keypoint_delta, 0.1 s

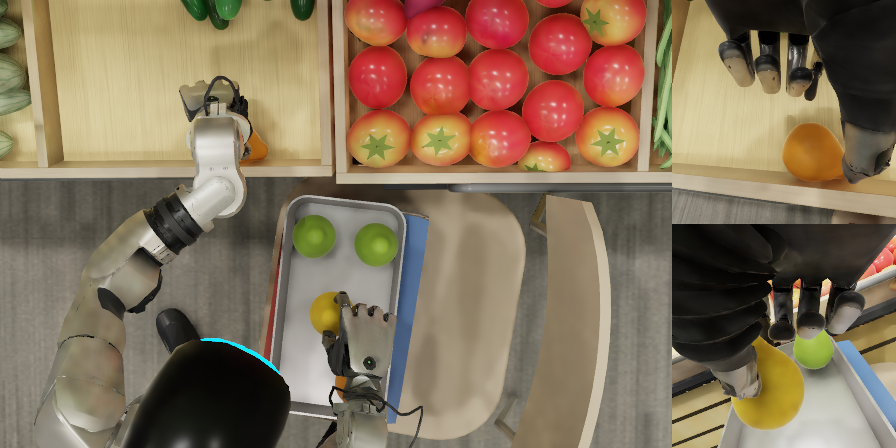R -115 1152 -197, -51 85 12, -28 -4 -96, 35, tips -7 -86 141, -9 -134 139, 5 -90 99, 16 -92 90, 31 -98 80. L -251 1146 47, 0 87 -50, -32 47 82, 68, tips -24 65 139, -23 152 133, -3 95 93, 11 99 86, 25 101 78. Camera 1457, -10 99 -6, 100 10 0

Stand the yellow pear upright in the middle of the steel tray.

R501500501501501495505502507t500500500i500499500m500500500 L496493511503503504513498499i500500500m500500500
